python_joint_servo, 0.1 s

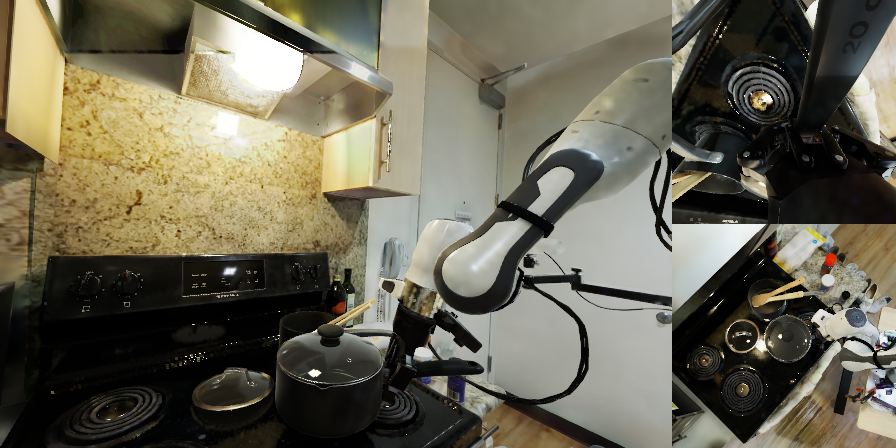R joints 10 -8 -13 -153 14 162 -35, 486 -19 65, 29 8 -95, -37 93 -3, 29. Camera 351 498 373, 46 -89 1, -89 -45 5
arm.servo_j([0.171, -0.136, -0.221, -2.666, 0.241, 2.821, -0.613])
arm.gripper.move(0.029)

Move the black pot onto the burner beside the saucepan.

arm.servo_j([0.150, -0.250, -0.302, -2.753, 0.288, 2.789, -0.766])
arm.gripper.move(0.000)
